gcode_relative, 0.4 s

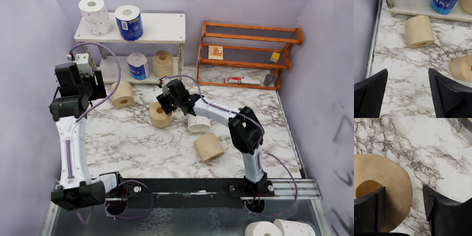R 398 83 105, 55 53 -64, 69 -72 0, 54. L 322 355 333, 84 9 -54, 11 -99 1, 64. Camera -159 39 958, 49 -1 -87, -1 -100 0

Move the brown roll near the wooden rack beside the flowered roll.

T1 G91 G1 X-0.5 Y-78.5 Z48.5 A-2.0 B5.4 C-6.2 S63.8
T2 G91 G1 X31.0 Y-98.0 Z-52.9 A0.3 B-2.3 C-14.1 S63.6
